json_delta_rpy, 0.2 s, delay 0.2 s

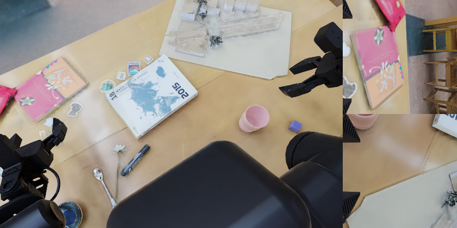R 193 -488 152, 38 17 -91, 40 -92 0, 75. L 485 234 138, 81 -11 -57, -13 -99 0, 108. Camera 116 -4 783, 27 -17 -95, -54 -84 0

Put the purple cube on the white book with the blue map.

{"right": {"position": {"x": -45.4, "y": -1.3, "z": -16.5}, "rotation": {"roll": -1.5, "pitch": 3.0, "yaw": 0.0}}}
